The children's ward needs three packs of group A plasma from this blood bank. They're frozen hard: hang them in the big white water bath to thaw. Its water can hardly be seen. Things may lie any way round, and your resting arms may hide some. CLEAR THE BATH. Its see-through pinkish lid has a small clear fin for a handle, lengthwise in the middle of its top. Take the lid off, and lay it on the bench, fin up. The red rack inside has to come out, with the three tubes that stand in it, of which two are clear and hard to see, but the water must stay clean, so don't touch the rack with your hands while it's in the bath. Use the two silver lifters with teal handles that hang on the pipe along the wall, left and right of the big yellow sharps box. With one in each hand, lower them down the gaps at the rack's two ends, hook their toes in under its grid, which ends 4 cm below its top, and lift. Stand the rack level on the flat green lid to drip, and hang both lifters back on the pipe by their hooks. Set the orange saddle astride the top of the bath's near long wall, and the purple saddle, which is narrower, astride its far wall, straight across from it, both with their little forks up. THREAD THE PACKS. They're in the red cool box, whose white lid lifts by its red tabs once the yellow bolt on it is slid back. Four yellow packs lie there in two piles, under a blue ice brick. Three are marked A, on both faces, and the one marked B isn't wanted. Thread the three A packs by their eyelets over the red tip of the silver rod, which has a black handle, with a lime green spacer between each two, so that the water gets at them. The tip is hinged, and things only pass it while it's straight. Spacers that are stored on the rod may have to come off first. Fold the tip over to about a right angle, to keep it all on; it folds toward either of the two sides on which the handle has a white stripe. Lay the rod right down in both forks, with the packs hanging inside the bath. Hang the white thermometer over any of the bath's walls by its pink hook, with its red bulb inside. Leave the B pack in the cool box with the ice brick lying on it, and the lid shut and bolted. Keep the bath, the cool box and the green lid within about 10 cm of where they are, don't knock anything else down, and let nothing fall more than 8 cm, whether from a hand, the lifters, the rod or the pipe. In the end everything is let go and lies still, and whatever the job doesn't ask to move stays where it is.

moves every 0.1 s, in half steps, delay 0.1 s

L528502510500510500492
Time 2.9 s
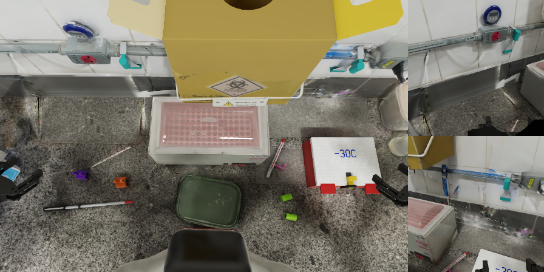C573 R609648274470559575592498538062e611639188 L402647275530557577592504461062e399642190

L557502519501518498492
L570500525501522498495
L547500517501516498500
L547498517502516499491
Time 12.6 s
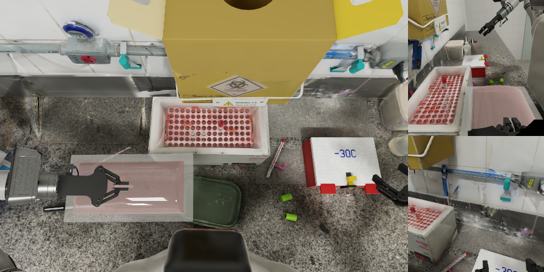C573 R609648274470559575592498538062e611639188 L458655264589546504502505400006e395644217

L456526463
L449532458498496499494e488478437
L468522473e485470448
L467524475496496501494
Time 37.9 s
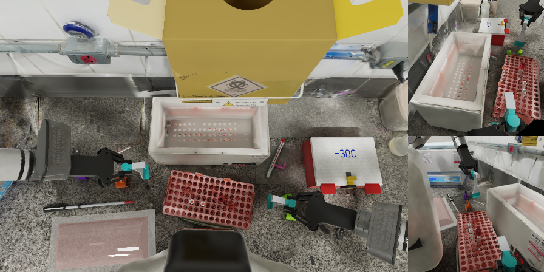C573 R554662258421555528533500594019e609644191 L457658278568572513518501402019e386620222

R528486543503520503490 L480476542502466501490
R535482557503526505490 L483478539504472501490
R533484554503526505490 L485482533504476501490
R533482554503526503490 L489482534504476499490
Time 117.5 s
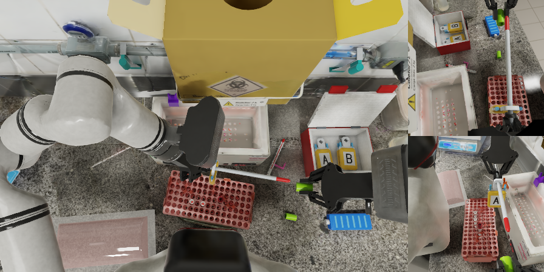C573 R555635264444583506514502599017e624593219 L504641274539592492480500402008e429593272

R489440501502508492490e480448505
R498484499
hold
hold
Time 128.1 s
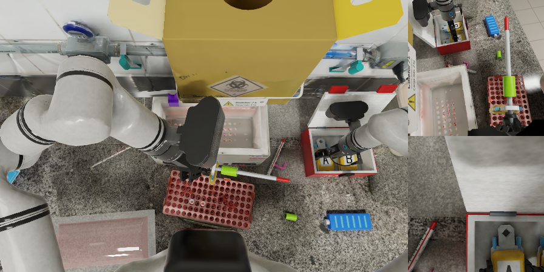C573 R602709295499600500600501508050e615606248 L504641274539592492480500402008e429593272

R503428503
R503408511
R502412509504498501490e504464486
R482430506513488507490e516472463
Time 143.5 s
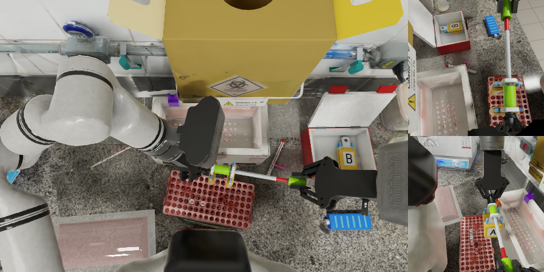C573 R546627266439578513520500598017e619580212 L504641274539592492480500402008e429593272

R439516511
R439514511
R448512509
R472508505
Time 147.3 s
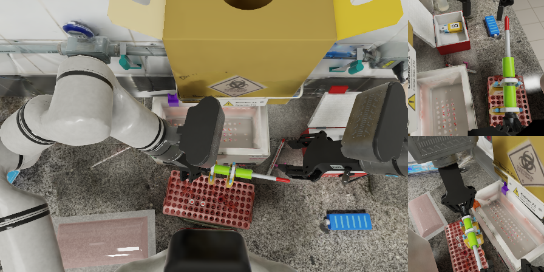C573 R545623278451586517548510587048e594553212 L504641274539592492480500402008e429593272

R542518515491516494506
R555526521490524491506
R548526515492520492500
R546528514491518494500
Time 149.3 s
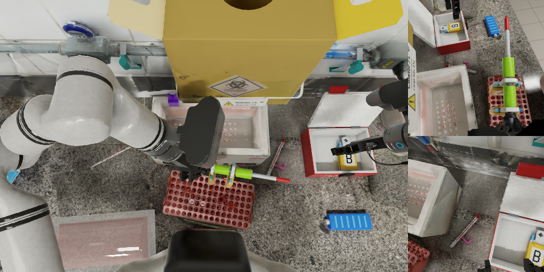C573 R594662291486598511595510530055e585555240 L504641274539592492480500402008e429593272

R552554506491520494500
R552554506492520492500
R548554507492518492500
R548556507491518494500
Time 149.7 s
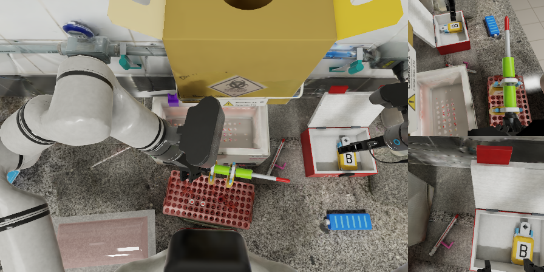C573 R605673293492599508599507516055e586562250 L504641274539592492480500402008e429593272

R545552504491518494500
R529534499493510496500
R520528501495508497500
R522528504497510497500
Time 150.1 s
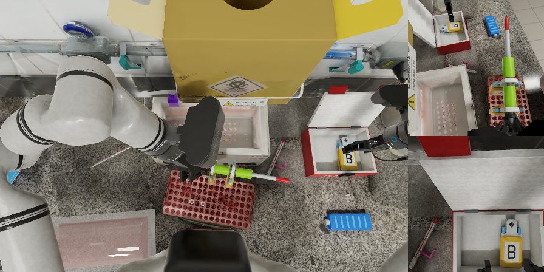C573 R613681295496600504600503505055e587569257 L504641274539592492480500402008e429593272

R520526501497508497500
R518520501497506497500
R514516502
R510514503498504499500
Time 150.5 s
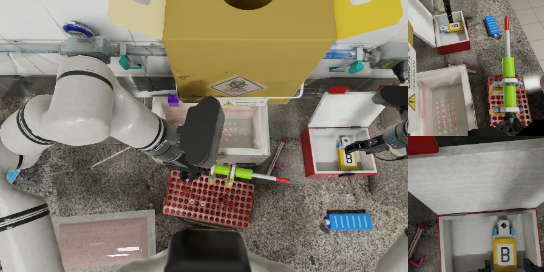C573 R617686295499600502600501500055e588574261 L504641274539592492480500402008e429593272

R508512500
R506510500498502499500
R506508502499504498500
R505508503
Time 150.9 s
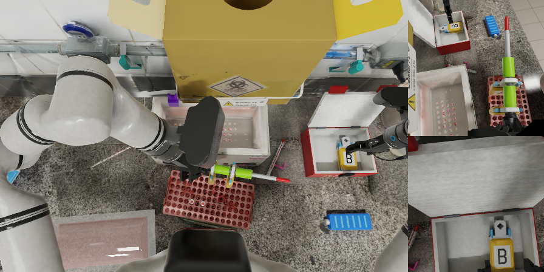C573 R619688295499600501600501497055e589577262 L504641274539592492480500402008e429593272

R508508502
R506506500498502499500
hold
hold
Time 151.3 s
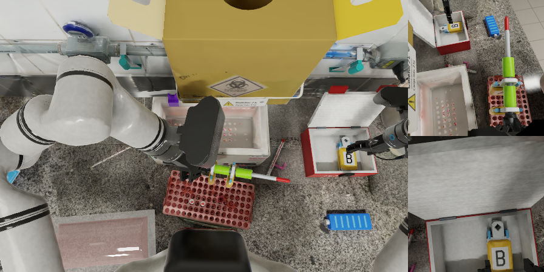C573 R620689296500600500600500495055e589578263 L504641274539592492480500402008e429593272

hold
hold
R496530501500498500500
R489560501500494500500
R489552493
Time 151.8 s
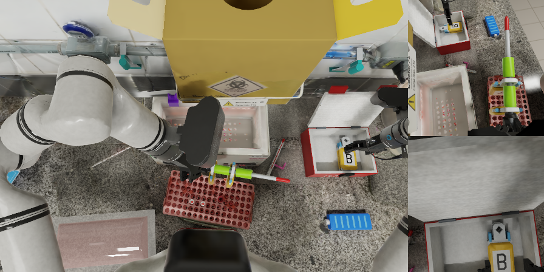C573 R619693296500600501600500497055e589580264 L504641274539592492480500402008e429593272

R499536496
R506532500
R506530500
R504526499
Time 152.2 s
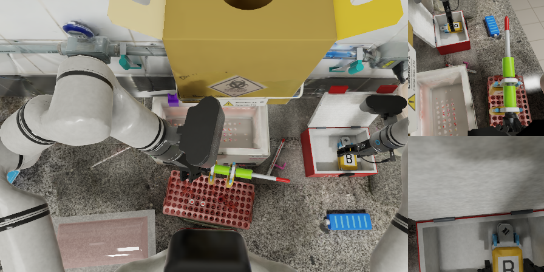C573 R619701296500600500600500498055e590585266 L504641274539592492480500402008e429593272

R502520499
R502514499
R502506501500500500460
R499502502500500500460
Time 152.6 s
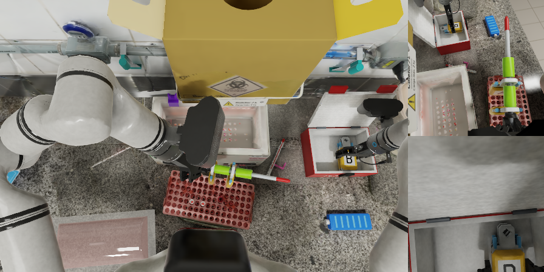C573 R619705296500600500600500498052e591588267 L504641274539592492480500402008e429593272

R500500500500500500460
R500500500500500500460
R500500500500500500460
R499494502
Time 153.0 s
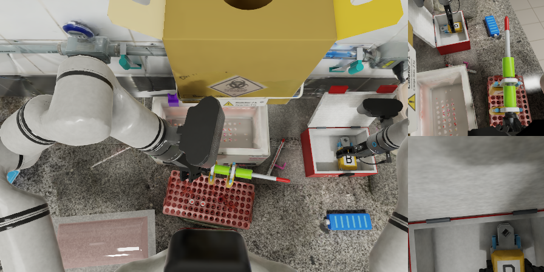C573 R619705296500600500600500498050e590588267 L504641274539592492480500402008e429593272

R499486504
R472488505501496498490
R445492504501494498490
R429496504502492501490
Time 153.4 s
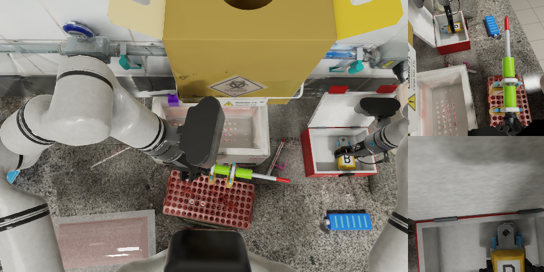C573 R615704296500600499600500499050e588586267 L504641274539592492480500402008e429593272

R434498505502492499490
R462504504
R486510505
R500514500
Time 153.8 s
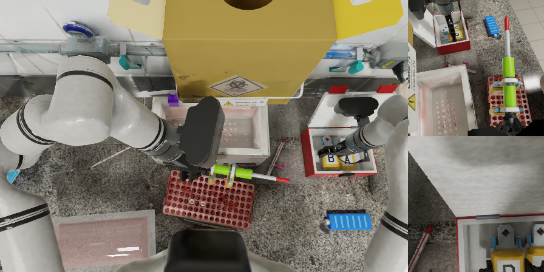C573 R605704296500600500600500503050e582582268 L504641274539592492480500402008e429593272

R499518498e512512501
R500518500
R506514502
R504508501500498500514
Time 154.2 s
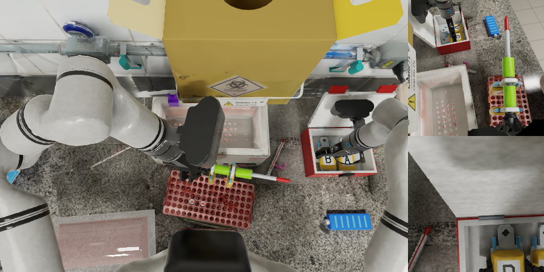C573 R604708296500600500600500502050e583584268 L504641274539592492480500402008e429593272

R500504500500498500506
hold
hold
hold
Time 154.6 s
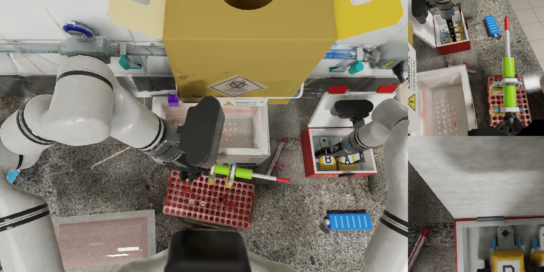C573 R604709296500600500600500503056e584584268 L504641274539592492480500402008e429593272

hold
R502462499
R505424497
R534424503510504501500
R559444497516506500500
R560464493515506500500
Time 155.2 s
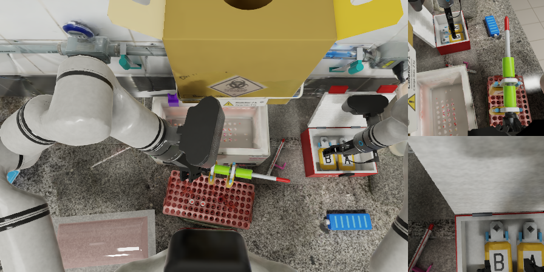C573 R608697295500600503600500503056e585576264 L504641274539592492480500402008e429593272

R538478498510504501500
R523486498506504500500
R519488499506504500500
R517490498
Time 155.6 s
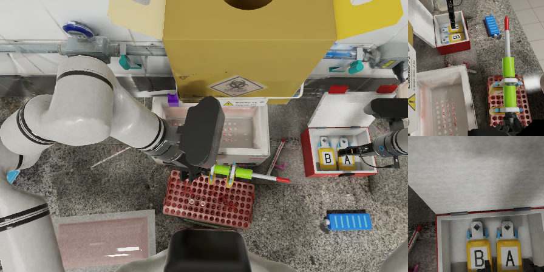C573 R616693295500599510600500500056e591572258 L504641274539592492480500402008e429593272

R515492498
R513494499504502501500
R513494499
R511494499
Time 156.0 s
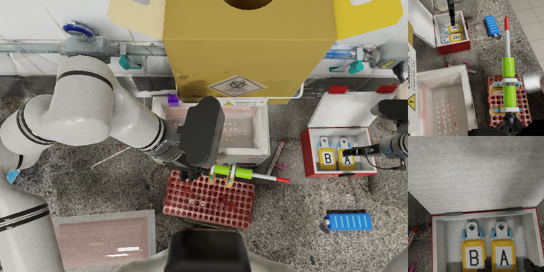C573 R618691294500599512600500499056e593571256 L504641274539592492480500402008e429593272

R510492501502500499500
R508494500
R504496499
hold
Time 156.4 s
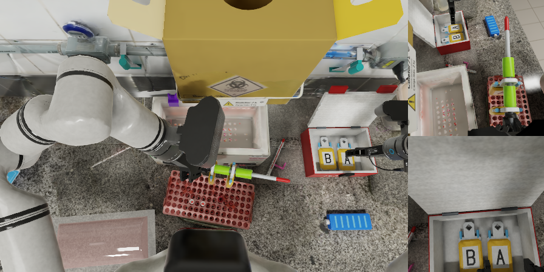C573 R620691294500599513600500499056e593571255 L504641274539592492480500402008e429593272

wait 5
R497530505
R493558511
R492556506
R501548502
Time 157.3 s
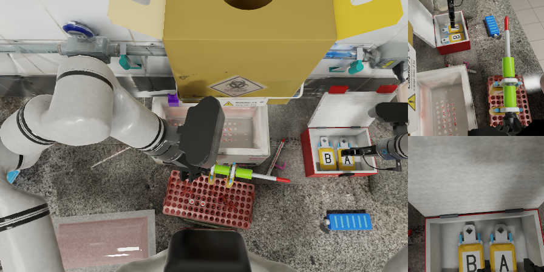C573 R619697295500599514600500499056e594575258 L504641274539592492480500402008e429593272

R507550504
R506544500
R502534499
R500522500
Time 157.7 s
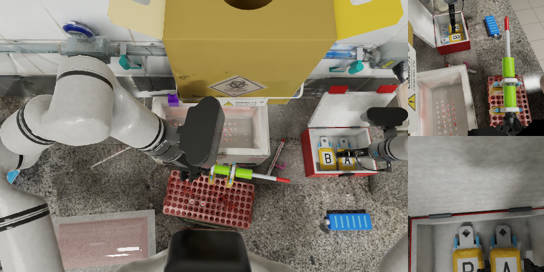C573 R620706296501599514600500499056e596581260 L504641274539592492480500402008e429593272

R498516499
R499508502501500502460
R499504502501500502460
R500502500500502500460
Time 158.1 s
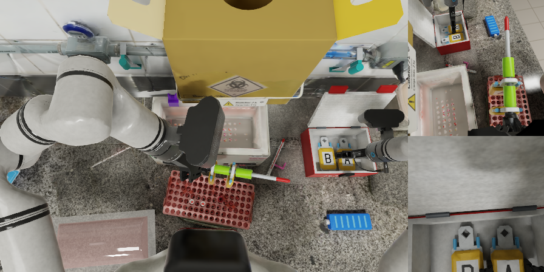C573 R620708296500599514600500500050e597584261 L504641274539592492480500402008e429593272

R500502500500500500460
R498502499500500500460
R498464501
R495428503
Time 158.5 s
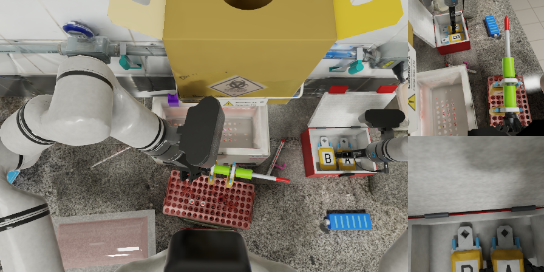C573 R620707296500599513600500499050e596582260 L504641274539592492480500402008e429593272

R496408514
R491410512504496501490
R474428512513488507490
R461446508519482515490
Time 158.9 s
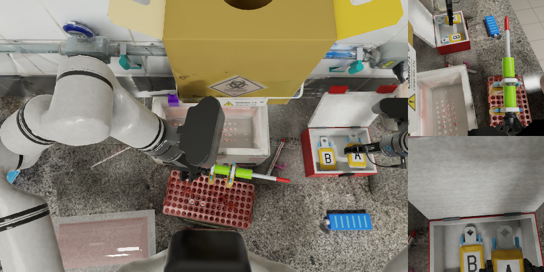C573 R618691297498599515600501502050e594572255 L504641274539592492480500402008e429593272

R457456505522480518490e546474427
R460458504524480519490e546482427
R467460493522480518490
R460460494524480519490
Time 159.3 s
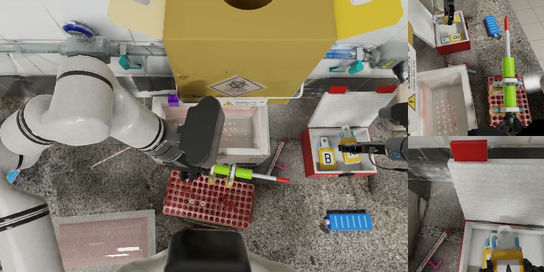C573 R608682298482594529597512520050e602567242 L504641274539592492480500402008e429593272

R457462489524480519490
R461462483522482520490
R460462479520482520490
R459464475520480520490
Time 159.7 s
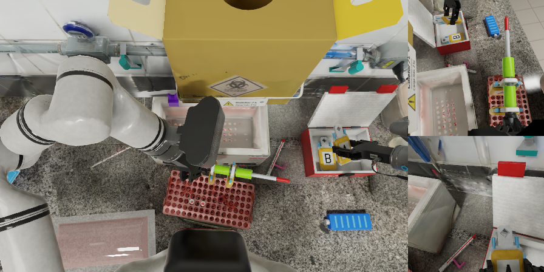C573 R599673296464584539589520540050e607566231 L504641274539592492480500402008e429593272

R458466472522480520490
R460466471522482520490
R459466468522480520490
R457466468520480520490
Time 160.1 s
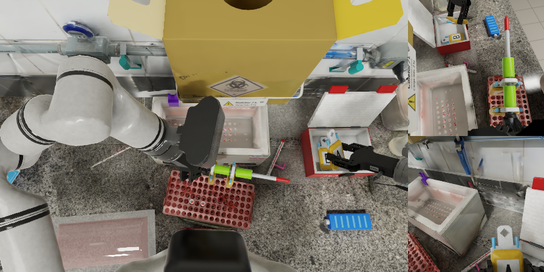C573 R589666290445571545578523559050e610568227 L504641274539592492480500402008e429593272

R457468468520480520490
R455468467522478520490
R455468465520478520490
R455468465520478520490
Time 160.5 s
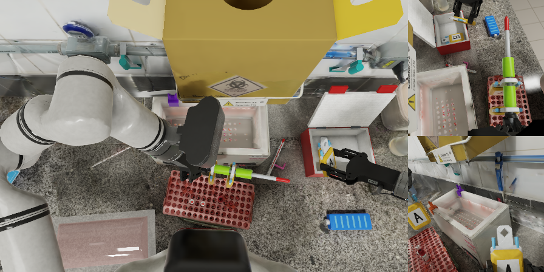C573 R580659283429555544563522574050e612571228 L504641274539592492480500402008e429593272

R455468465522476520490
R456468463520476520490
R456468463520478520490
R454468463522478520490
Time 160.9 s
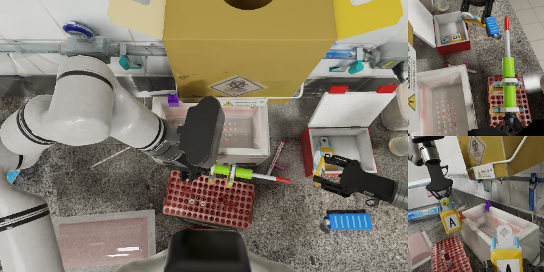C573 R570651276415537538546516587050e615576230 L504641274539592492480500402008e429593272

R458472464518478517490
R465476468515482514490
R474480474511486511490
R485488486506492508490
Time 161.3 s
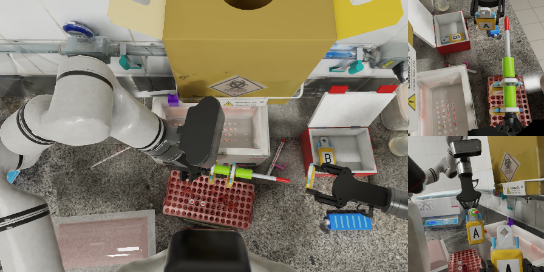C573 R562646269407523529532507595050e616581232 L504641274539592492480500402008e429593272

R487490488507492506490
R485490488507492506490
R485490488504492507490
R489490489505494505490
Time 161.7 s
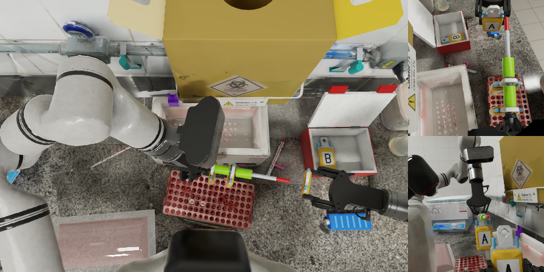C573 R559644266405518525526504596050e617583233 L504641274539592492480500402008e429593272

R490492491505494503490
R492494492503496505490
R491494494503496505490
R491494494503496503490
